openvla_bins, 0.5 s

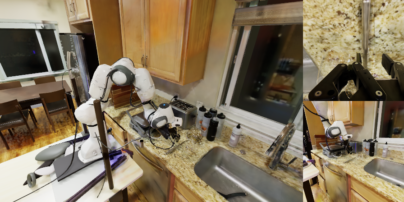R 187 300 1102, 30 79 53, -50 -34 79, 39. Camera 1089, 0 -90 -44

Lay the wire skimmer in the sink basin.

127 137 138 128 122 125 119
